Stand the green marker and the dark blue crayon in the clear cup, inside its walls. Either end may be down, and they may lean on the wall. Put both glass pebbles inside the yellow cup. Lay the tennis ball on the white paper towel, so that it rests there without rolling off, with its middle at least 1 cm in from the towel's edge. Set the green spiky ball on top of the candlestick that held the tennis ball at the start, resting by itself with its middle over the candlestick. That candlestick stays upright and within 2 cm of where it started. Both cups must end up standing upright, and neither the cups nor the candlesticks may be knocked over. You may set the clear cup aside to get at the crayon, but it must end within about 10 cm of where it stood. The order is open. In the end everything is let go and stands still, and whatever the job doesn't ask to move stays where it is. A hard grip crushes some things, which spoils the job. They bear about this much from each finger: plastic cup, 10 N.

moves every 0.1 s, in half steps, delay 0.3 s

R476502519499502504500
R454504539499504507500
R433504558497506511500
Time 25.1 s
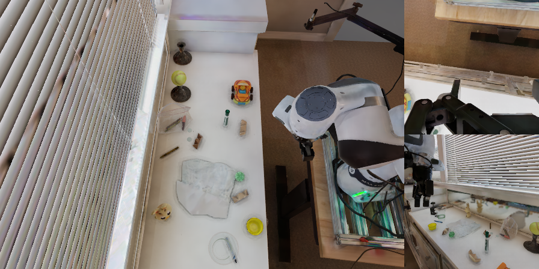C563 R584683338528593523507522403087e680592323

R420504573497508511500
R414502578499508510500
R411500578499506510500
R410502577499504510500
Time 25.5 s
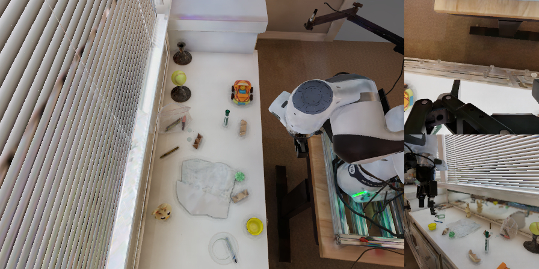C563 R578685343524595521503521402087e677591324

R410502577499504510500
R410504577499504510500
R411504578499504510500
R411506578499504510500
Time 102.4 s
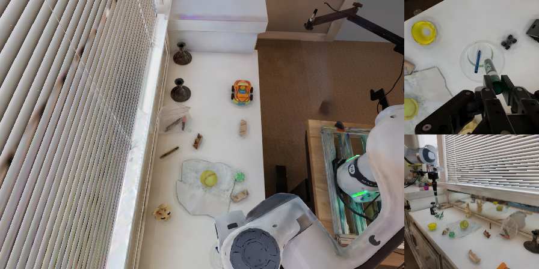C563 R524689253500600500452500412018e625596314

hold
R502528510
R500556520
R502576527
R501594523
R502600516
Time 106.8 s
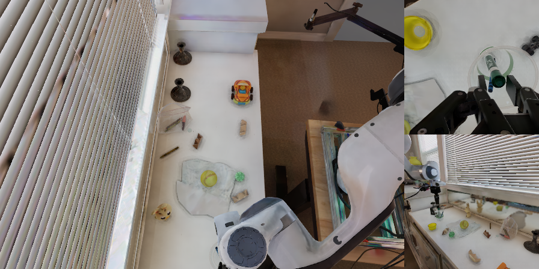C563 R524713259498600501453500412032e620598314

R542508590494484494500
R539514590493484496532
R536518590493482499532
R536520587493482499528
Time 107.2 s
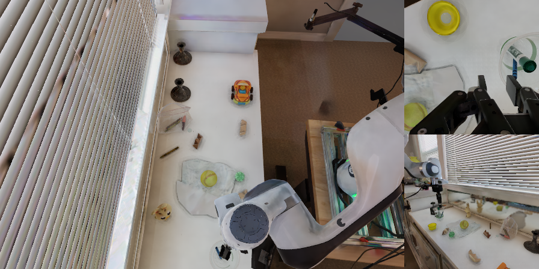C563 R527712273500600503459503409032e625595318

R534522585492482500518
R534524583492482500509
R532524583493482502500
R532526583493484502500
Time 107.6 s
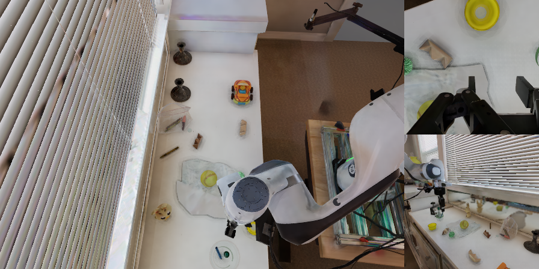C563 R531716287501600503466503406063e629593321

R530526581493484502500
R529526583493484502500
R527528581493482502500
R527528579493482502500
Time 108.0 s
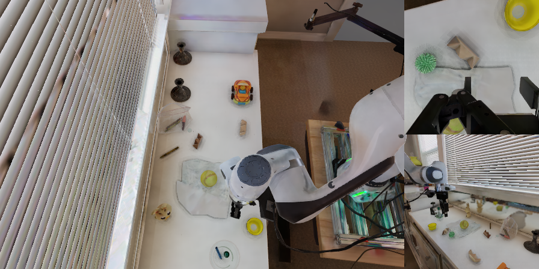C563 R535721303501600503474503403063e632592324

R524526570493484502500
R518518553493488502500
R512516542493490502500
R511512532494490503500
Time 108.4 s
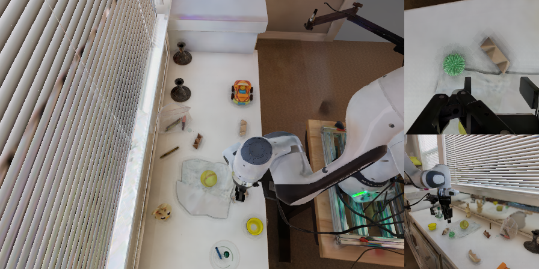C563 R539726314501600503481503402063e633592326

R508510527494492503500
R506510522494492503500
R503508520494494503500
R502506518494494503500
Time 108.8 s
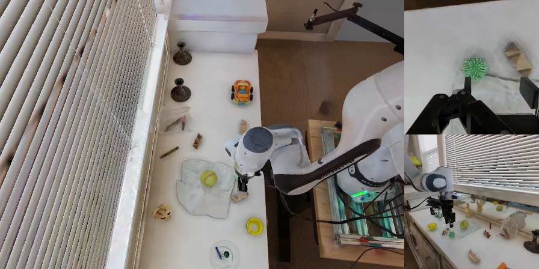C563 R541730321501600502486503401063e633592327

R500506517494496503500
R500506517496496502500
R499506516496496502500
R497504511496496502500
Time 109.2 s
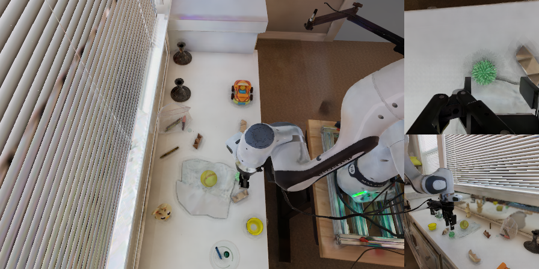C563 R542731324501600502487502401063e633592328

R496502507494496503500
R494502503494496503500
R493500502496498502500
R494500500
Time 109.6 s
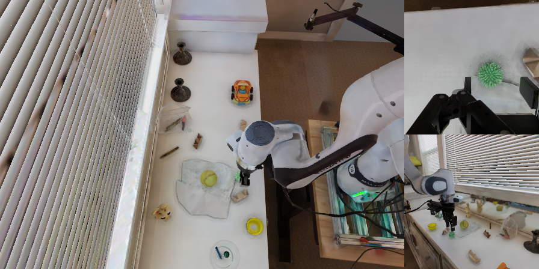C563 R543732326501600502488502401063e633592328

R494500500
R494500500
R494500500
R496500499
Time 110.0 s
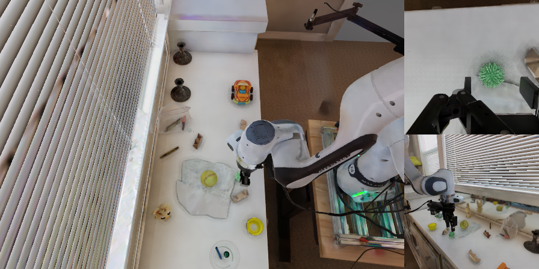C563 R542732326501600501489501401063e633592328

R497500497
R498500496
R498500496
hold
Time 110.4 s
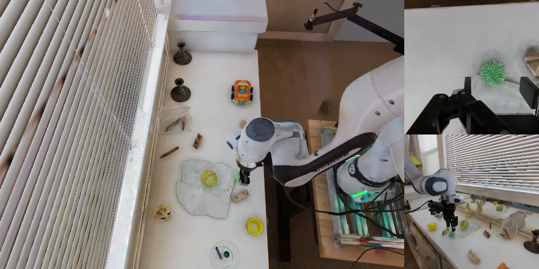C563 R542732327500600500489500401063e633592328

hold
hold
hold
R497530500
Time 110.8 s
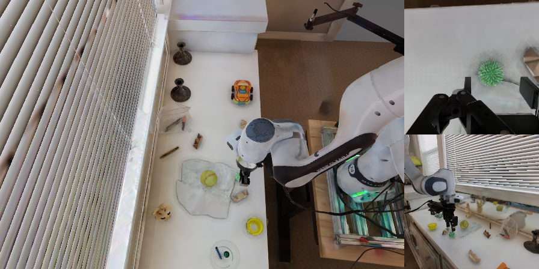C563 R542732326500600500490500401063e632592328

R497560500
R499566499
R500562500
R501550501
R500532503
R499520504
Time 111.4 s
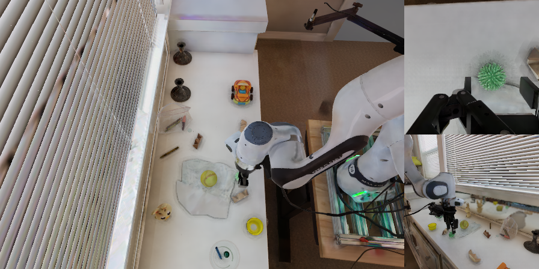C563 R542739326500600500490500401063e628594329

R499510504
R499504504
R499502504501500501460
R499500504501500501460
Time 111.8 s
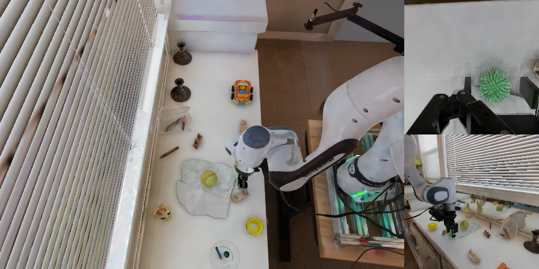C563 R542743325501600499489499401063e624595329

R499500504503500500460
R500502503503500500460
R500502503503500500460
R500502503500500500460
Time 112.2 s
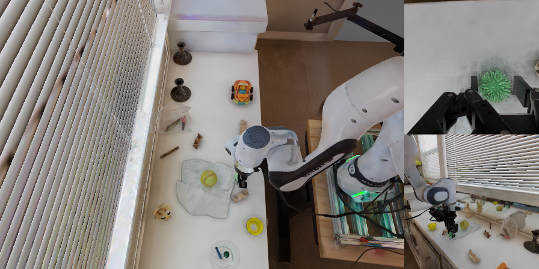C563 R542743326500600499489499401040e624595329

R499500501500500500460
R499500501
hold
hold
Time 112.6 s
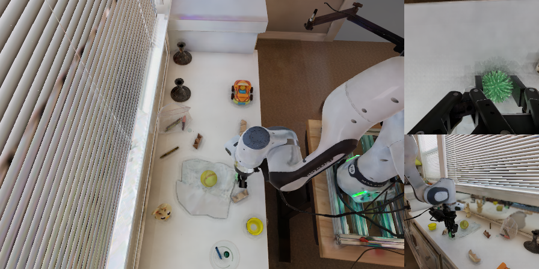C563 R542743326500600500489500401040e625595329

hold
R499470501
R499440501
R501412501
R508390500
R513408498
R517436494
R518466493
R520486491
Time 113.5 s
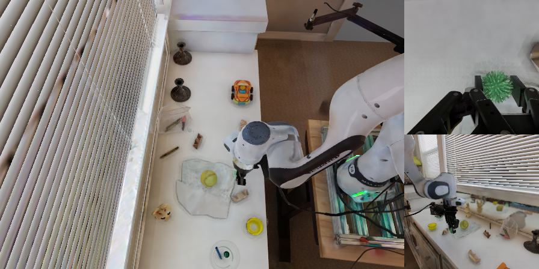C563 R539732327499600501489501401040e630593329

R521494490
R521494490
R517492488
R513492493
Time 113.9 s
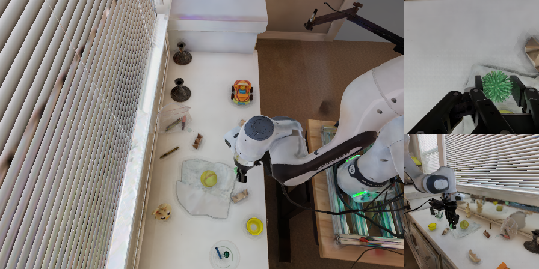C563 R540729327499600501489501401040e634592328

R508492494
R506494497
R503496500
hold
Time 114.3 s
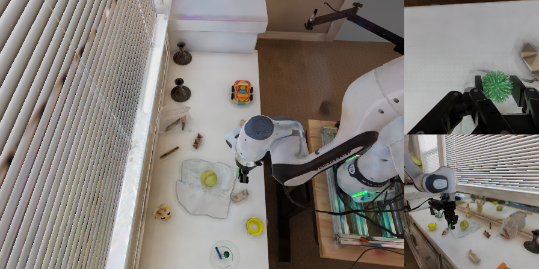C563 R541728326500600500489500401040e635591328

hold
hold
hold
hold
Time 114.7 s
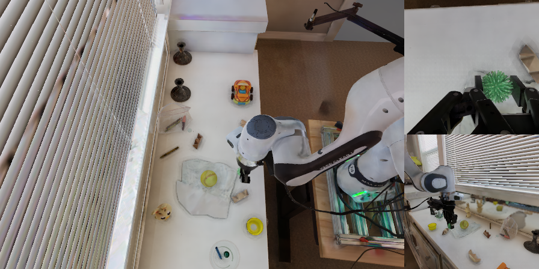C563 R542728326500600500490500401040e636591328

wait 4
R482498524500500503490
R466492550500500506490
R451488572502500510490
R438484585502500510490
R433486588502500513490
R428488587502498513490
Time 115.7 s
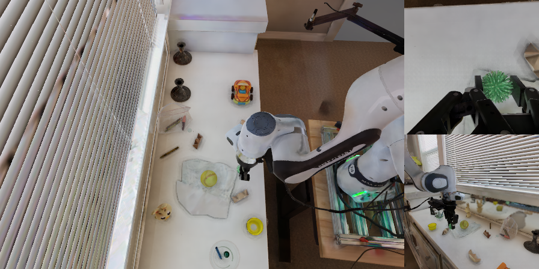C563 R540727331499600500489500401040e636591329

R427492585502498513490
R427494582500498511490
R427494582500500511490
R426494584503500511490
